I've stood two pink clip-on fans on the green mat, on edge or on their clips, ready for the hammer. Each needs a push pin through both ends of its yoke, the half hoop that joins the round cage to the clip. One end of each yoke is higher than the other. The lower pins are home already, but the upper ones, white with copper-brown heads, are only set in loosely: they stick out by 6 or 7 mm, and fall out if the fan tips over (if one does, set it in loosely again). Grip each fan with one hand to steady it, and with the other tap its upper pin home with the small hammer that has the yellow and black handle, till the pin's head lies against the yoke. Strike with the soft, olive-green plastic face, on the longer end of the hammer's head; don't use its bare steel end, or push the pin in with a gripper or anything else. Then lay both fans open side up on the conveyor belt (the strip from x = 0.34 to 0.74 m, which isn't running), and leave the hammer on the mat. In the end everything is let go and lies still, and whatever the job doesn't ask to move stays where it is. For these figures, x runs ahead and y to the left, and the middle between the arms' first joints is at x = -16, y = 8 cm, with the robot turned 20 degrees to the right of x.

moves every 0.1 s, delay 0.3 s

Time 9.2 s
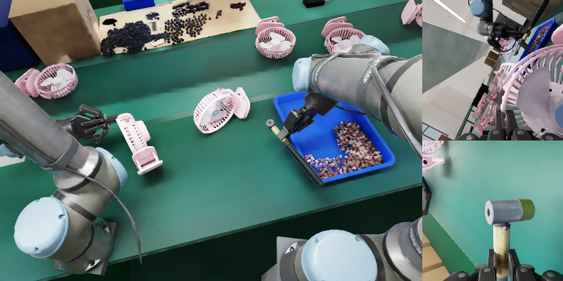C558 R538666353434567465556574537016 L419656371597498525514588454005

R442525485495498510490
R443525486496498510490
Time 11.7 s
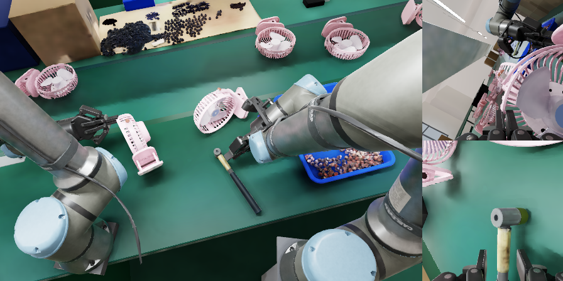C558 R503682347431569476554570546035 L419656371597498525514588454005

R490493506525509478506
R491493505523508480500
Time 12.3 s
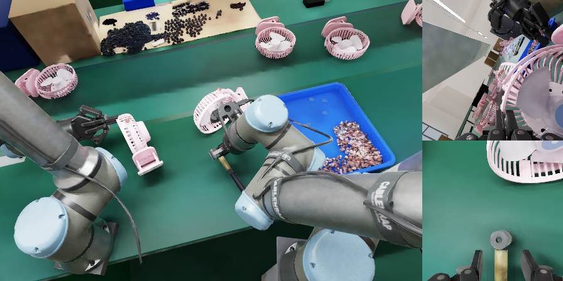C558 R497678350471591529583509555045 L419656371597498525514588454005

hold
hold
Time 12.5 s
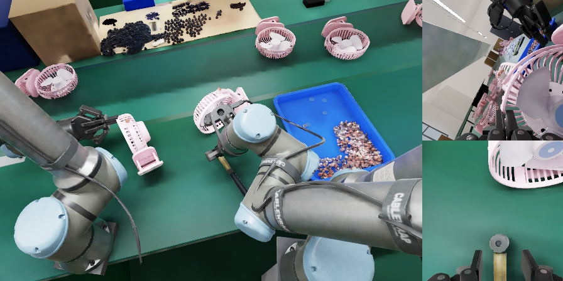C558 R496677351477591535585501553045 L419656371597498525514588454005

hold
R499506502500500498500
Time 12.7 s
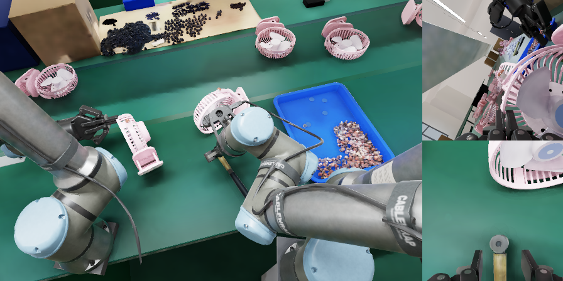C558 R496677351478591536585500553045 L419656371597498525514588454005

R497511505501500497500
R494521509503501494500
R493527512505502493500
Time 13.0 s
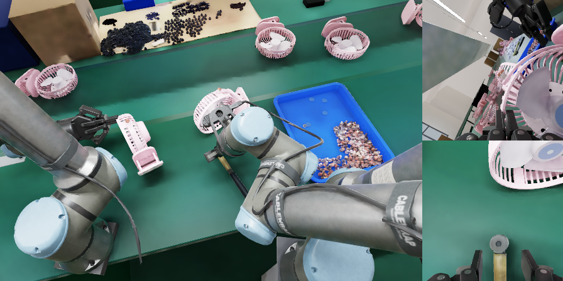C558 R496677351478591536585500553045 L419656371597498525514588454005

R494526511505502493495
R495519508503501495495
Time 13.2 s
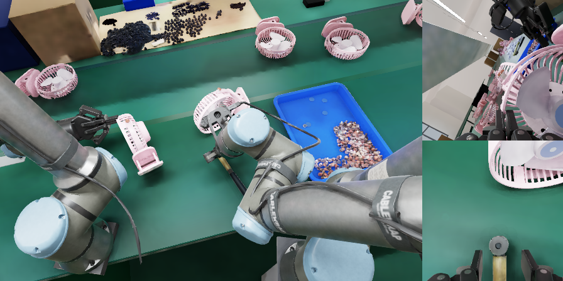C558 R496680352480591537585497553045 L419656371597498525514588454005

R497509504501500498460
R498504502501500499460
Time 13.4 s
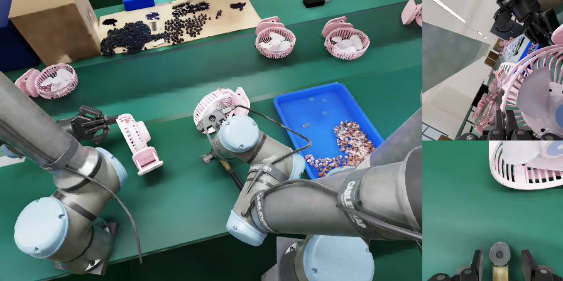C558 R494685354485590540585492551045 L419656371597498525514588454005

R500500501501500500461
R501500500500500500476
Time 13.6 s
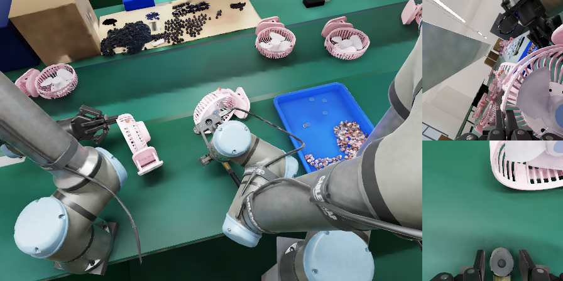C558 R494688355488590541585488551040 L419656371597498525514588454005

R501501500500500500476
R500501500500500500476
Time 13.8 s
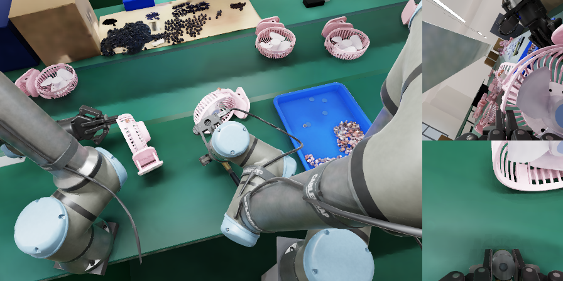C558 R493689356488590542585488551024 L419656371597498525514588454005

hold
hold
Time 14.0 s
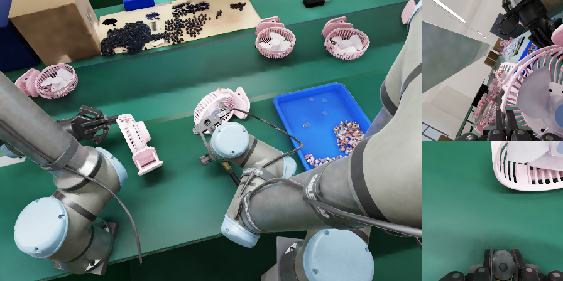C558 R493689356488590542585488551024 L419656371597498525514588454005

hold
R500494499
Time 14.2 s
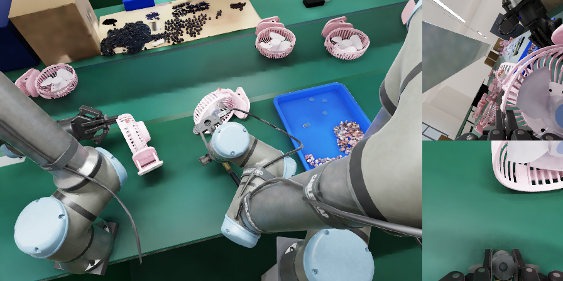C558 R493689356488590542585488551024 L419656371597498525514588454005

R500487498
R495468496
R491454495500499501490
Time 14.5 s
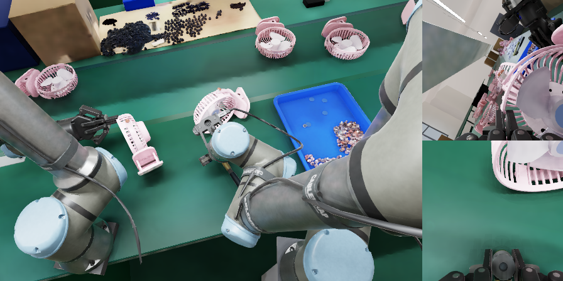C558 R493688356488590542585488551024 L419656371597498525514588454005

R479442495499495502490
R471442496499492502490
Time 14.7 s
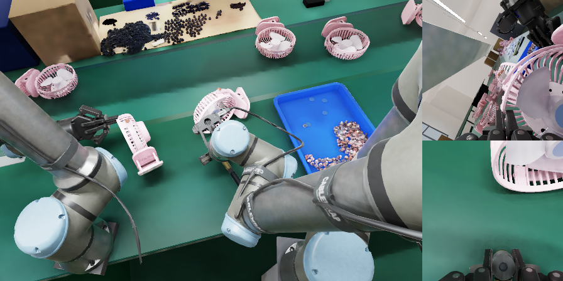C558 R493686355488590542585488551024 L419656371597498525514588454005

R457447499498487503490
R450453501498485504490
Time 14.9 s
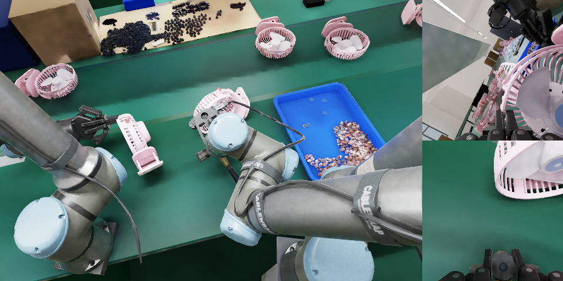C558 R491677354487590542585488552024 L419656371597498525514588454005

R444460504498483504490
R443463504498483504490
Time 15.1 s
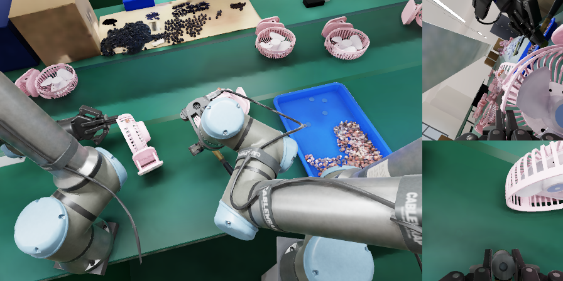C558 R487669354485590540583489555024 L419656371597498525514588454005

R442465505498482504490
R441464504497482504490
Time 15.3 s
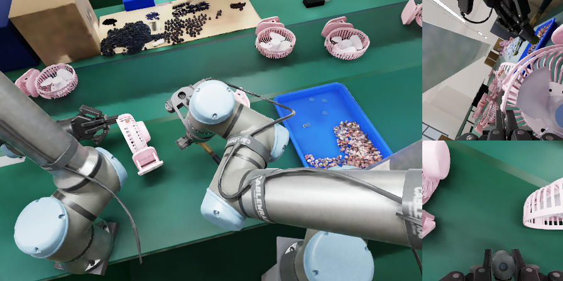C558 R476658354477590537576493565024 L419656371597498525514588454005

R442467506498483504490
R443471507498484504490
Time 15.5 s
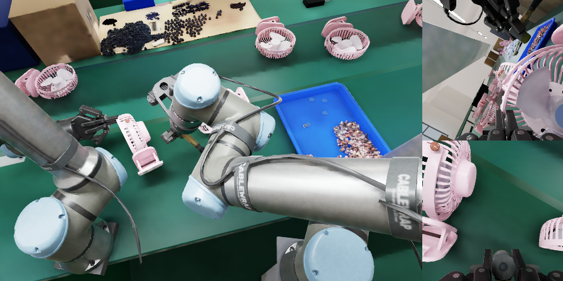C558 R465651354471590533568495573024 L419656371597498525514588454005

R451484511499489503490
R457494514499493501490
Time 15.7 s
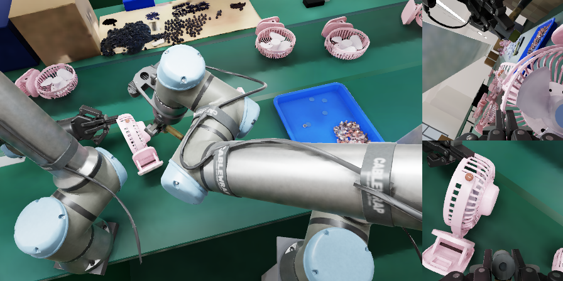C558 R455645355466590528560498580024 L419656371597498525514588454005

R470504513
R478504511
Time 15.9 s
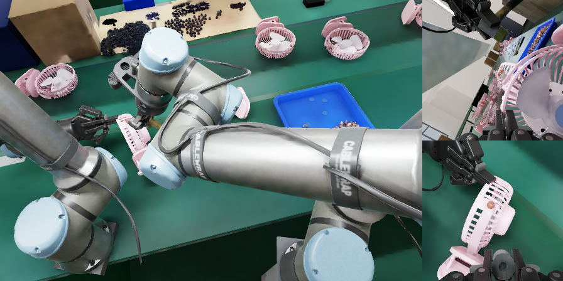C558 R447641356462589524553500585024 L419656371597498525514588454005

R490504506
R495500503
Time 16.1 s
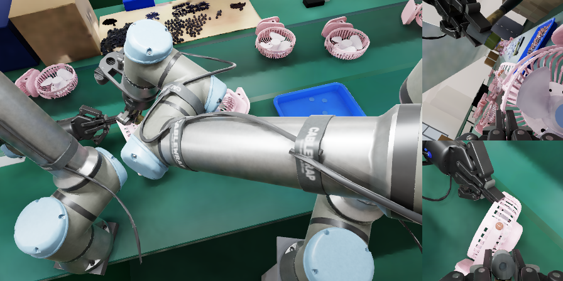C558 R437640359460589521549501587024 L419656371597498525514588454005

hold
hold
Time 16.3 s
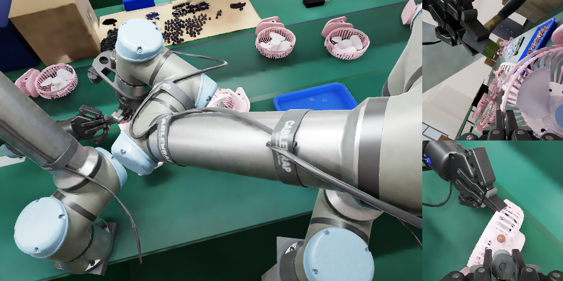C558 R434641360460589521548501588024 L419656371597498525514588454005

hold
hold
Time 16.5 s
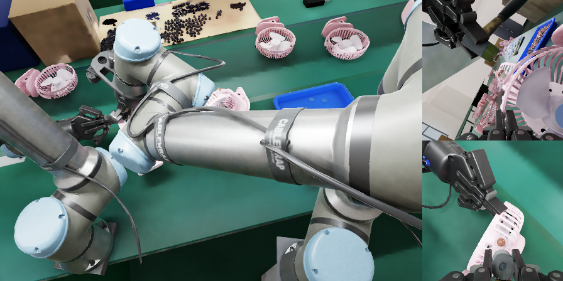C558 R433641361460589521548501588024 L419656371597498525514588454005

R498493502
R497487504
R497486505
R498489503
R492514505
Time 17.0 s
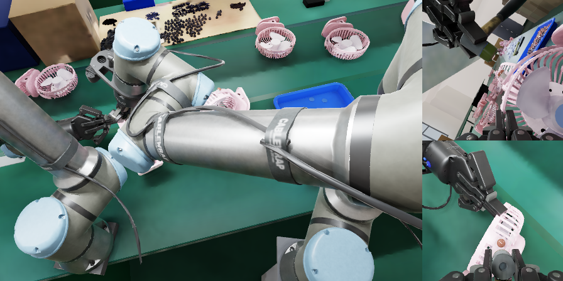C558 R433640361460589521548501588024 L419656371597498525514588454005

R485536507
R488535506
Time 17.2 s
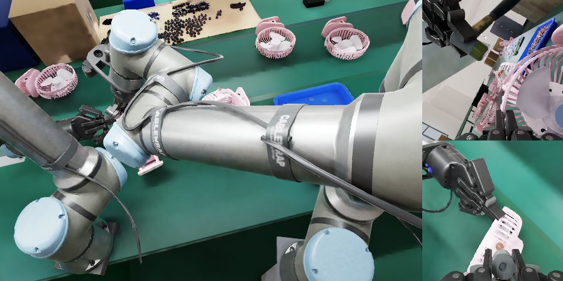C558 R432637362460589521548501588024 L419656371597498525514588454005

R496516502
R502499499
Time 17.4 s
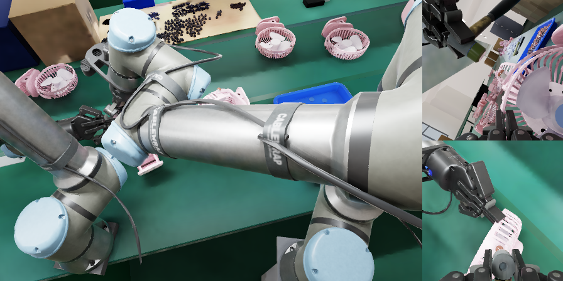C558 R431637363460589521548501588024 L419656371597498525514588454005

R503496498
R506489497
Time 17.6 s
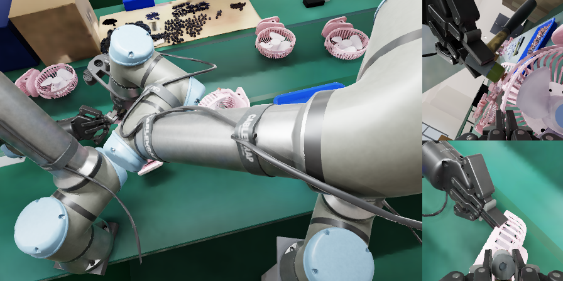C558 R428646364460589521548501588024 L419656371597498525514588454005

R508483496
R512482493
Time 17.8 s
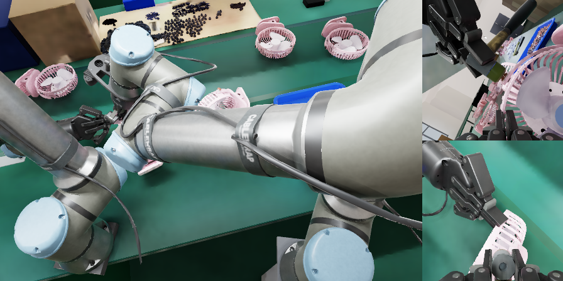C558 R428646364460589521548501588024 L419656371597498525514588454005

R515485491
R511492493
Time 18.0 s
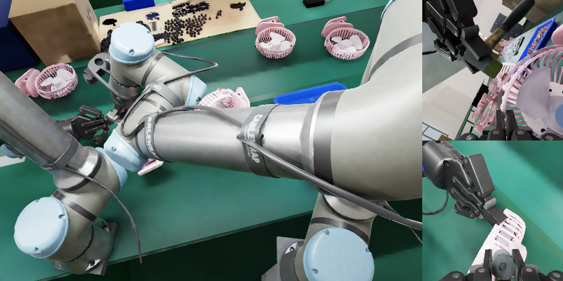C558 R430644363460589521548501588024 L419656371597498525514588454005

R505497497
hold
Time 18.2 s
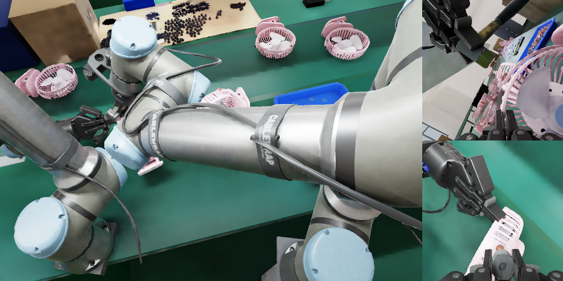C558 R432640362460589521548501588024 L419656371597498525514588454005

hold
R506498497 L501496500498501504495
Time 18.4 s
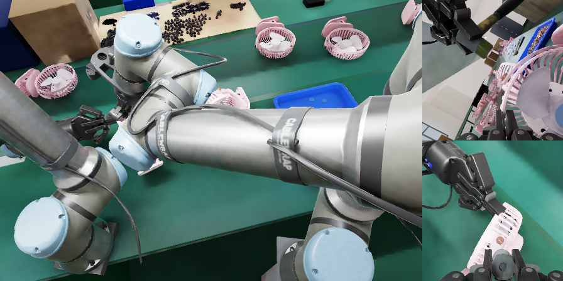C558 R434639361460589521548501588024 L419656371597498525514588454005

R512496494 L501493501496502507495
R531494490 L502493501491505516495
R545493489 L502497502488507523495
